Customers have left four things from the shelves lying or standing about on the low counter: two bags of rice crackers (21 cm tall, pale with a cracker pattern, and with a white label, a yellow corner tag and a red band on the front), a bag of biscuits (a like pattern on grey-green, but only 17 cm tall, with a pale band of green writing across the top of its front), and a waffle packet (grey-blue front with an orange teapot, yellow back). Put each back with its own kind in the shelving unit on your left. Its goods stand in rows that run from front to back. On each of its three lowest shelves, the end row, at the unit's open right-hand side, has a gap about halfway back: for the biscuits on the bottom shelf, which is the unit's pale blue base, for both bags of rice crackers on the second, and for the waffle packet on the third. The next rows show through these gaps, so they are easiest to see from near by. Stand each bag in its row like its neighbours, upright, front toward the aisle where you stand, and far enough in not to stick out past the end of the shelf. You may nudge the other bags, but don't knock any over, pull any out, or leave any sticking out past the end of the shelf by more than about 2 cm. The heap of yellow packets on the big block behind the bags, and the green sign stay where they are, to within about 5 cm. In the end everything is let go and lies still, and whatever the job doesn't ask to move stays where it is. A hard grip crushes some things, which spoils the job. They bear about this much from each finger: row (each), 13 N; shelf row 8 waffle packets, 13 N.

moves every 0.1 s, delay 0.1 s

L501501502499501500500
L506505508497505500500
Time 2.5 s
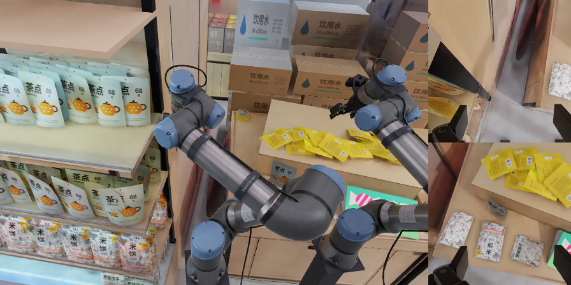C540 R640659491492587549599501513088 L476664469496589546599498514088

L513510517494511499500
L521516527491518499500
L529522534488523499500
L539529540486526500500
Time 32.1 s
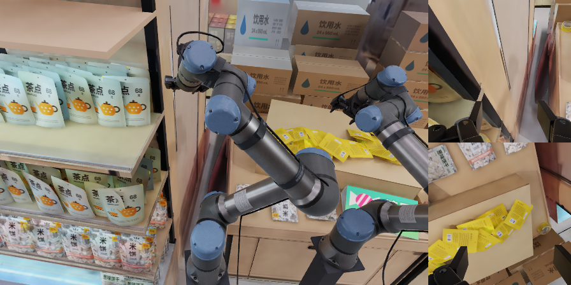C540 R640659491492586550416467544088 L479614462480566572598516512060

L523443509510498519500
L526448516508498519500
L525451520507498519500
L523456526505497521500
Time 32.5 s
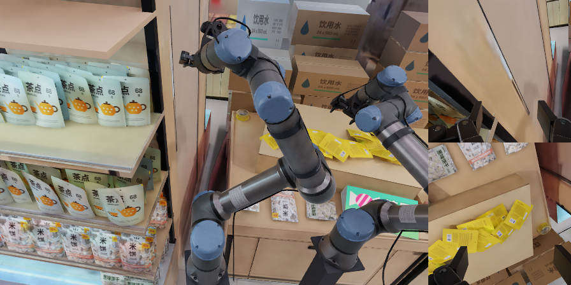C540 R640659491492586550416467544088 L488591467463549579590539519060

L523461529504497521500
L520466535503496521500
L518470539502495521500
L510459528499494519500
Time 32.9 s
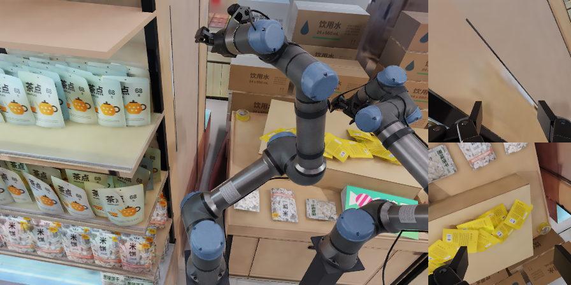C540 R640659491492586550416467544088 L495580477450535579578558524060

L503446515497493516500
L499435506496493514500
L497436507496492514500
L500435509496492515500
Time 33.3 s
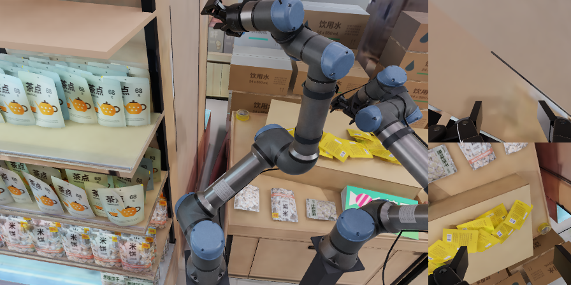C540 R640659491492586550416467544088 L497560483437525573561574528060

L501435511496492516500
L504436513495493517500
L505437515494493518500
L506441518494493519500
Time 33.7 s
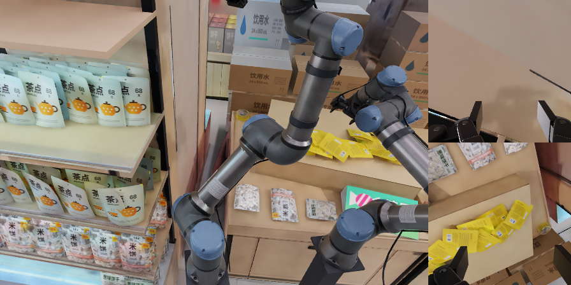C540 R640659491492586550416467544088 L499533489425513565538588528060

L507444520494492519500
L508452523494493519500
L508457524493494519500
L507468526492495519500
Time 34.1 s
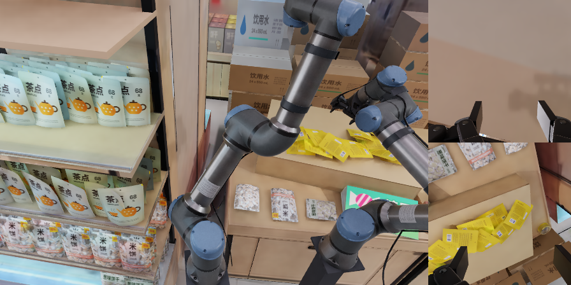C540 R640659491492586550416467544088 L502514497418497557513597523060

L507474527491495520500
L502480522496491518500
L498483516500489516500
L497485514503488516500
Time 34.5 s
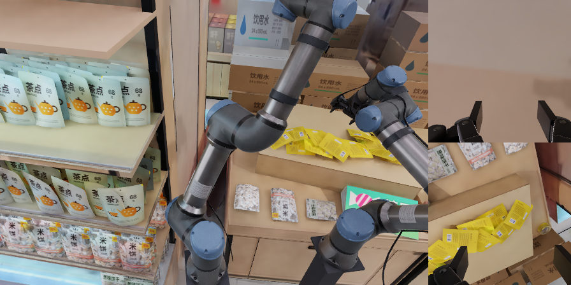C540 R640659491492586550416467544088 L503506505415481549487598517060

L501486518503489517500
L503489518502492515500
L503492516502495511500
L503494513501497509500
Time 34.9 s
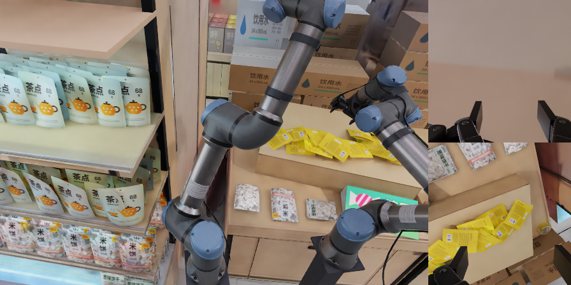C540 R640659491492586550416467544088 L504502511416463539467593517060

L504495512501497508500
L503496509501498506500
L502488505499499511500
L500477501499501516500
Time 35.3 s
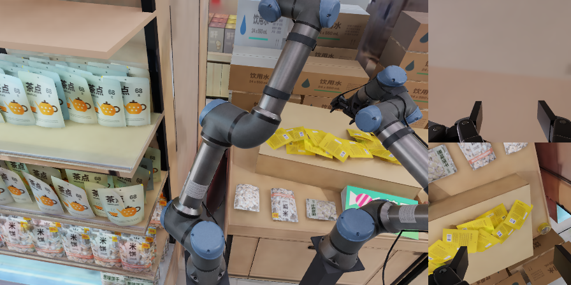C540 R640659491492586550416467544088 L505500514419455537459589517060

L500474499497503520500
L500479499497505519500
L501488500496505516500
L501494500497505513500
